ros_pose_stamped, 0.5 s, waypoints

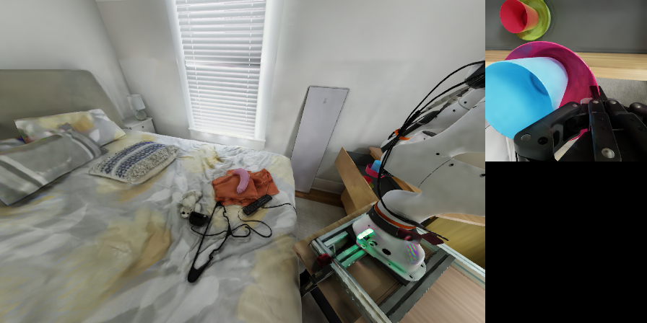R 222 -501 121, 22 -17 -96, -73 63 -27, 2. Camera -56 649 693, 75 -36 -56, -41 -91 3
pose: {position: {x: 0.2215, y: -0.5011, z: 0.1206}, orientation: {x: -0.412, y: 0.901, z: -0.123, w: 0.065}}
gripper: {position: 0.0023}

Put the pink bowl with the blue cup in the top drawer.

pose: {position: {x: 0.1744, y: -0.5567, z: 0.0906}, orientation: {x: -0.413, y: 0.901, z: -0.115, w: 0.068}}
gripper: {position: 0.0001}
